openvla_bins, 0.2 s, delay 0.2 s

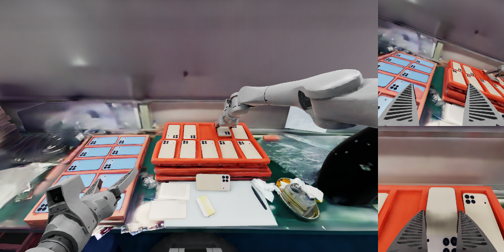R 213 8 951, 1 30 95, 100 1 -2, 77. L -238 167 507, -1 -21 98, 95 -32 -6, 119. Base. Camera 676, 0 -84 -54

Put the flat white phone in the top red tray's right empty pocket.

128 130 128 128 128 128 132 128 128 128 128 128 128 253 128 128 128
